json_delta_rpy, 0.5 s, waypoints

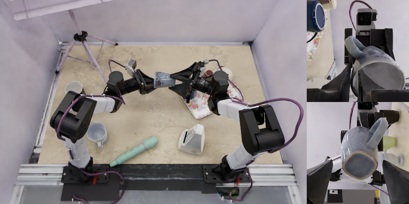R 341 -69 225, 44 90 -1, -2 0 -100, 79. L 355 -11 191, 41 -91 -3, 4 -2 100, 8. Camera -152 18 966, 47 -1 -88, 0 -100 0

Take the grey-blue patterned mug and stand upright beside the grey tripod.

{"right": {"position": {"x": 5.8, "y": -27.1, "z": -14.0}, "rotation": {"roll": -7.3, "pitch": 2.9, "yaw": -4.1}, "grip": 0.92}, "left": {"position": {"x": -1.7, "y": 52.5, "z": 13.4}, "rotation": {"roll": 7.3, "pitch": -1.1, "yaw": -0.2}, "grip": 0.00}}
